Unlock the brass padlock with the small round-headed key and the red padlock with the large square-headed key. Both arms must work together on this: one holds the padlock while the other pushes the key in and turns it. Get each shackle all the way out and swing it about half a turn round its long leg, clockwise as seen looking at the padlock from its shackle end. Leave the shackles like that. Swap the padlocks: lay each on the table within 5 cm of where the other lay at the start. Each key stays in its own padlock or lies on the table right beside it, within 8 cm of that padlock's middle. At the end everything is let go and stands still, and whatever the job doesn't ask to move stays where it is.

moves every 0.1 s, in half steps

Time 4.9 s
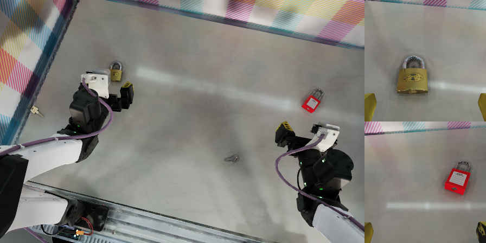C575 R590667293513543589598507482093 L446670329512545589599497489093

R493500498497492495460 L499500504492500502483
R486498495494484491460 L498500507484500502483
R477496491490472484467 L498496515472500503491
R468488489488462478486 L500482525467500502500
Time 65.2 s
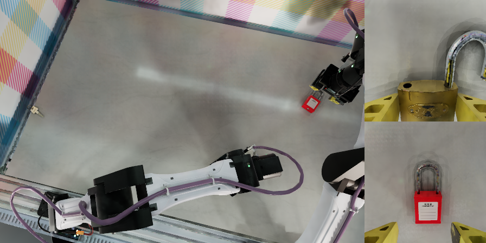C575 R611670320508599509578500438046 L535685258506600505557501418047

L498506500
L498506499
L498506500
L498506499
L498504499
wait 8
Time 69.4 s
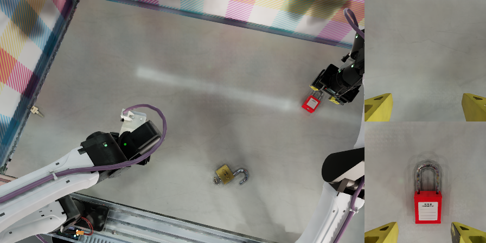C575 R611670320508599509578500438046 L463670280493594534598512486062

L423478538522466488500
L423478540524466490500
L425478539524468490500
L425480539524470490500
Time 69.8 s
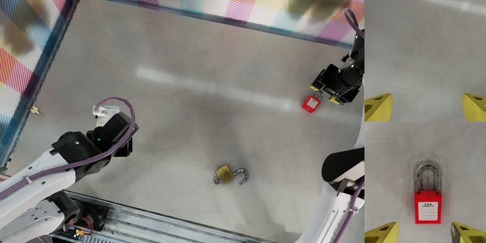C575 R611670320508599509578500438046 L449670284489592538599510507062

L423480540525472492500
L424482542523474492500
L426482543523476494500
L426482543523476494500
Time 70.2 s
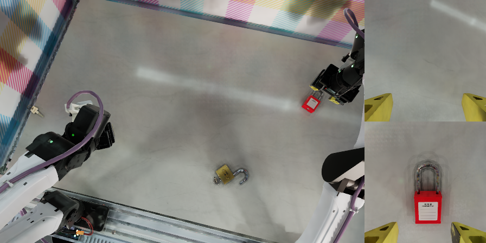C575 R611670320508599509578500438046 L435671288483590541597508524062

L428484543525478494500
L431484544525478494500
L433484545527480491500
L434482549527480491500
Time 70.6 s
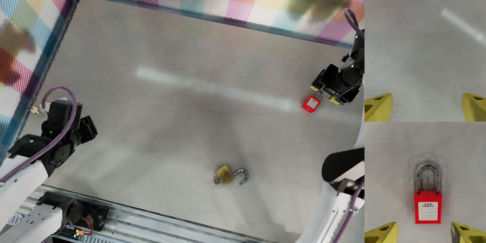C575 R611670320508599509578500438046 L421673292475587542591506541062

L434482551527480491500
L435482553529480493500
L433486554527482493500
L460486545523490494500
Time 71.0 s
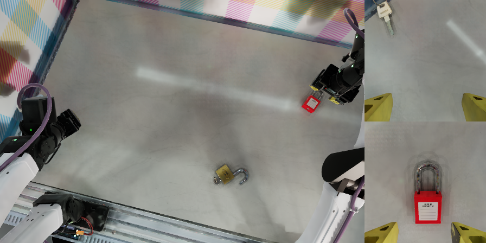C575 R611670320508599509578500438046 L406674296469585543582500558062

L459484549524490496500
L451484551526488496500
L429486553526480496500
L449480546524486498500
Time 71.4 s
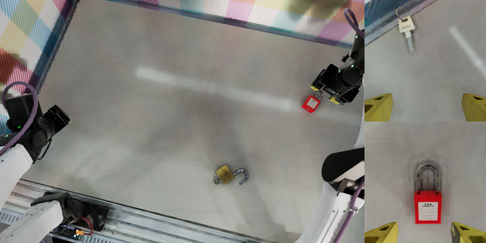C575 R611670320508599509578500438046 L396677298466584542574497567062

L453476553527490500500
L454470557527490500500
L446472555527486500500
L448466556527488500500
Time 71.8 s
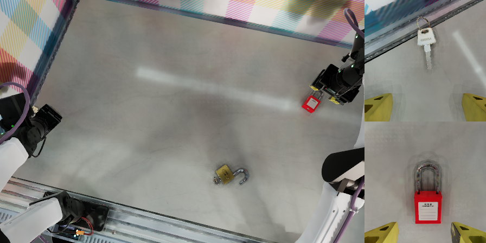C575 R611670320508599509578500438046 L390680299463584540569495572062

L460454562530492503500
L464450563530494503500
L469452559528494503500
L470456555525494502500
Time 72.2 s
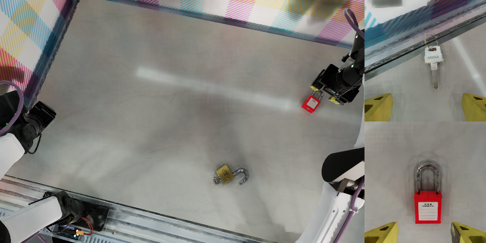C575 R611670320508599509578500438046 L385680301461582541565493576062

L472456552525494502500
L473456550525494502500
L473456550525494502500
L473456550525494502500
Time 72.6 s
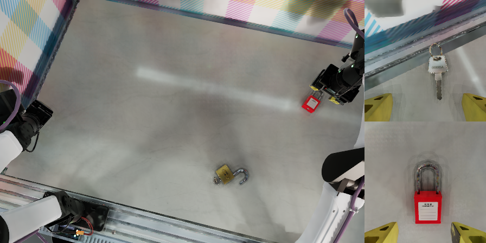C575 R611670320508599509578500438046 L381681303460582541562491578062

L477454549523496502500
L483454548523498502500
L487454547521498503500
L488456544521498501500
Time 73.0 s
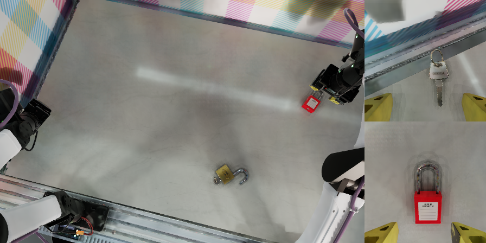C575 R611670320508599509578500438046 L380681304459581542561491578062

L488456542521500501500
L489456540521500501500
L492462533517500502500
L495474522513500501500
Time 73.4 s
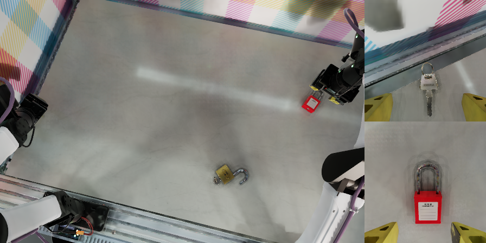C575 R611670320508599509578500438046 L379677307459579546561486578062

L497482513509500502500
L500488506
L499490504
L500492502
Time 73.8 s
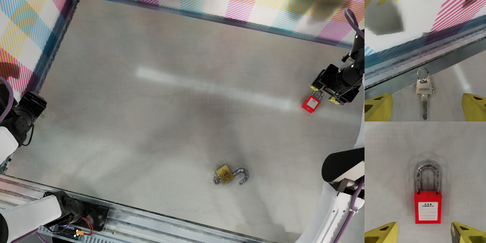C575 R611670320508599509578500438046 L379676309459577548561484578062

L500496500
hold
hold
hold
hold
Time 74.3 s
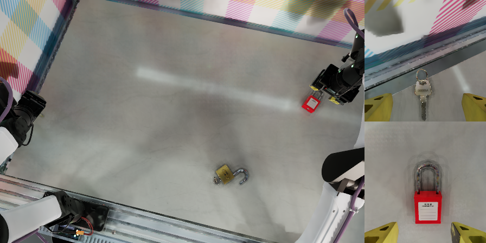C575 R611670320508599509578500438046 L379675309458577549561484577062

L500516500498496499472
L497528503498494499472
L497536503498492499486
L494544500496492499500
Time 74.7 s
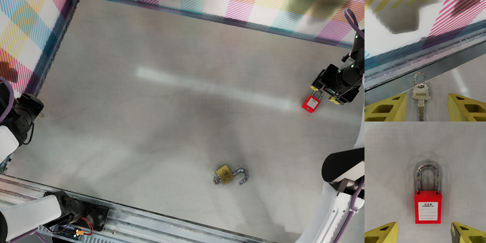C575 R611670320508599509578500438046 L378676310458576550560482578035

L493542496494494500500
L495540495494494500500
L498538490492496500500
L497540488492496500500
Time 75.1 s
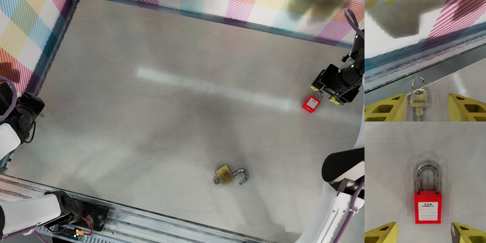C575 R611670320508599509578500438046 L377678312458575550559481579035

L495540489490496500500
L495544487490496500500
L496540484490496500500
L498534484490496500500
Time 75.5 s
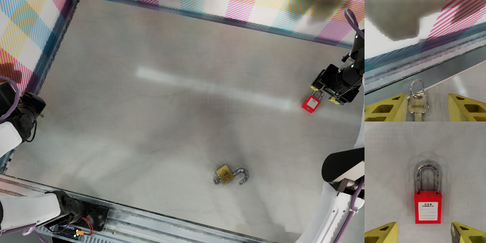C575 R611670320508599509578500438046 L377680313458575550559481579035

L500530484490496500500
L501532481489496499500
L499532480489496499500
L499532480489496499500
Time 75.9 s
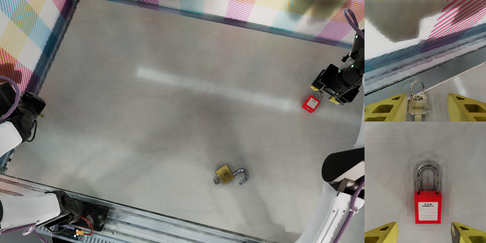C575 R611670320508599509578500438046 L377681313457576550558481579035

L501528481490498500500
L502520485492498500500
L501510489
L501504496
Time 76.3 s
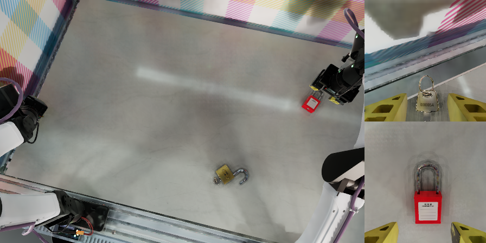C575 R611670320508599509578500438046 L376683311457577547557484580035

L501502498
L501502498
L501504498
L503504497
L501502498
L501502498
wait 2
L504508499
L506512500
L506516500
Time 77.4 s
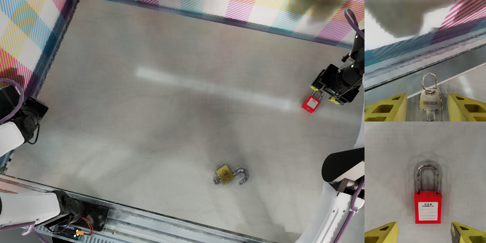C575 R611670320508599509578500438046 L377685310457578545557485581035

L505512505
L506512507
L507512504
L508512500
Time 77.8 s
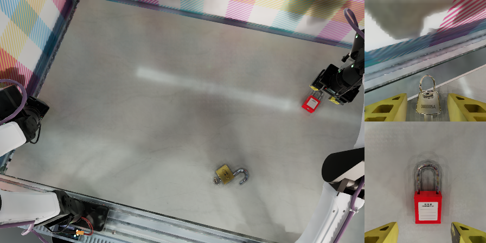C575 R611670320508599509578500438046 L376685311455577546557484581035

L508512498
L508512498
L510512498
L510512498
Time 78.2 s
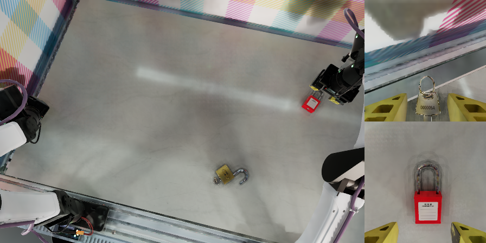C575 R611670320508599509578500438046 L376685311455576546557484581035

L509512496
L509512496
L509514496499502496465
L509516496497502497465
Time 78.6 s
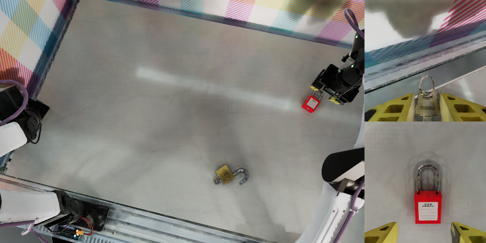C575 R611670320508599509578500438046 L376685311454576547557484581021

L510512498499502496480
L509514496497502495480
L509514494497504495480
L511514493495504495490
L509514494495504495490
L509514494495502495490
L509514494495502495490
L509514494495502495490
L511514493495504495490
L511514493495504495490
L511514493495504495490
L511514493495504495490
L509514494495504495490
L511514493495504495490
L509514494495504495490
L509514494495502495490
L509514494495502495490
L509514494495504495490
L511514493495504495490
L511514493495504495490
L509514494495504495490
L509514494495504495490
L509514494495504495490
L509514494495502495490
L509512494495502495490
L509512494495502495490
L511500495495504495490
L513486495495504495490
L520480497495494495490
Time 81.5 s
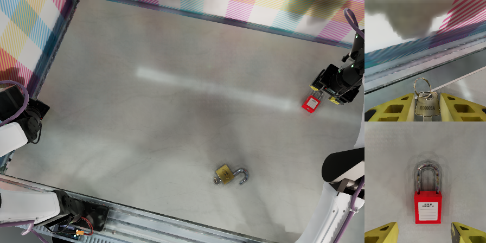C575 R611670320508599509578500438046 L377685311454576547556484581021

L526474498497484495490
L531476501497468497490
L529478501500456498490
L525480500500446500490
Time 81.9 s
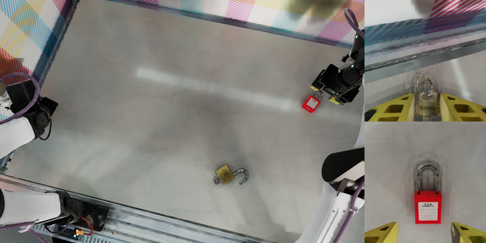C575 R611670320508599509578500438046 L384685312452578540547484587021

L515478501501438504490
L508480500501434506490
L509478496501432506490
L510478491500432506490
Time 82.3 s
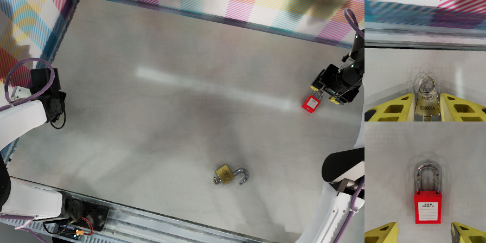C575 R611670320508599509578500438046 L389685314445579528525484595021

L511480487500432506490
L510480483498436509490
L511480479496440509490
L509484477494456510490
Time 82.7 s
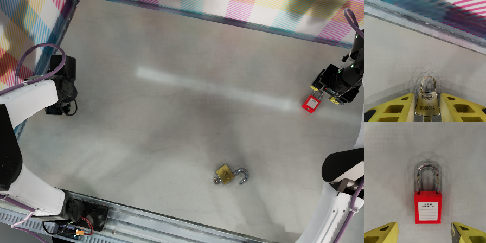C575 R611670320508599509578500438046 L393685317439579511494482598021

L506486476494470510490
L504490474492482508490
L503492479491488506490
L504494484491492504490
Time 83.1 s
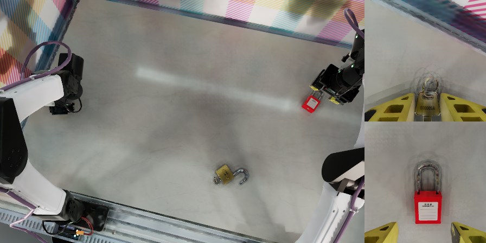C575 R611670320508599509578500438046 L395685316437577506485480597021

L509498485489496505490
L511502487488498503490
L509502487488500501490
L509502487489500499490
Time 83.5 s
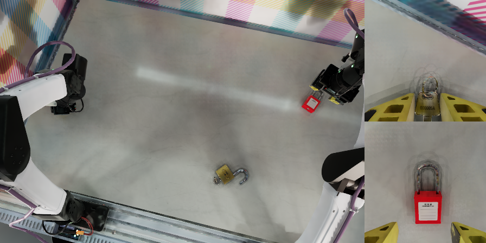C575 R611670320508599509578500438046 L395685316434575505484479597021

L507502488489500497490
L507502488489500497490
L509502487489500497490
L509502487489500497490
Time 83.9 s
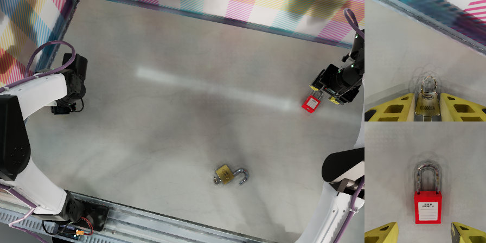C575 R611670320508599509578500438046 L395685316434575505484480597021

L507502488489500497490
L505502488491500496490
L501500489493500498490
L501500489
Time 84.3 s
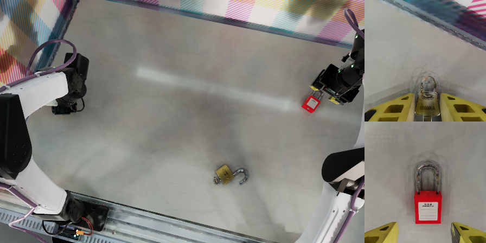C575 R611670320508599509578500438046 L396685315435576502484483597021

L500500494
L501500496
hold
hold
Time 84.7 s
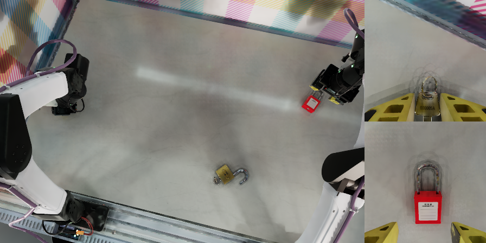C575 R611670320508599509578500438046 L396685314435576501484484597021

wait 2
L498498500500500500514
L498494500500500500514
L498486500500500500511
L497480497
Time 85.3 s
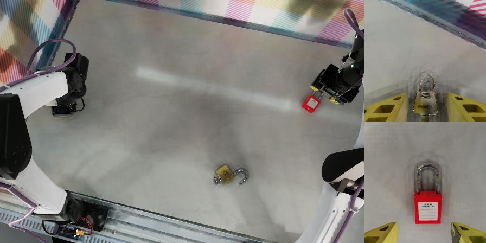C575 R611670320508599509578500438046 L396685314435576501483484597033

L497458497
L496438499
L493418504503504503500
L489402513505510505500
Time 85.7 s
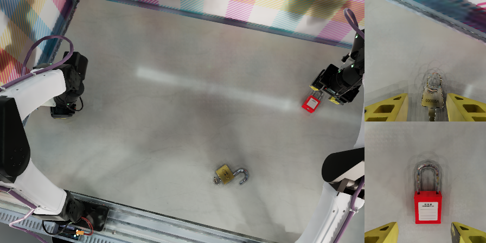C575 R611670320508599509578500438046 L398683312438579497483490598033

L485418516499524504500
L485440514492536502500
L484460512485544499500
L482470511483548498500
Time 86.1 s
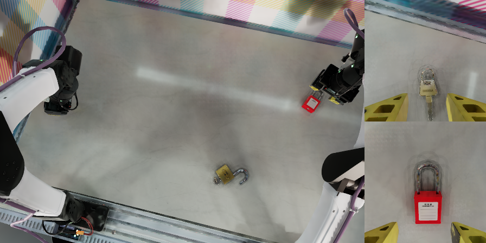C575 R611670320508599509578500438046 L399676312443582501499498600033

L479474507483550498500
L480476511485552498500
L482476519489552497500
L483474523491554498500
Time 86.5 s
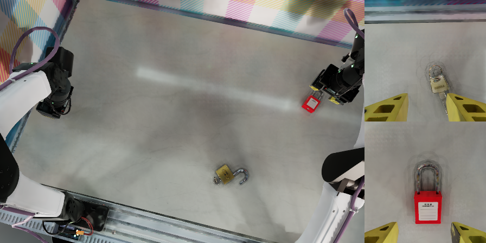C575 R611670320508599509578500438046 L399676310449586501520511597033

L483476523491554498500
L481476523491554498500
L482476525491552498500
L481476523493552498500
